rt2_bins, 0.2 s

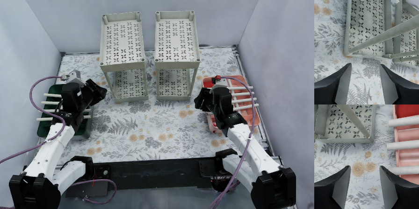R 286 -231 145, 84 17 -51, 1 -95 -30, 46. L 324 234 198, 89 -17 -43, 8 -86 50, 46. Camera -173 -25 929, 49 0 -87, -4 -100 -2

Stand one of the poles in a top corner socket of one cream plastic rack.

0 133 161 126 114 109 135 158 130 140 127 139 152 155 157
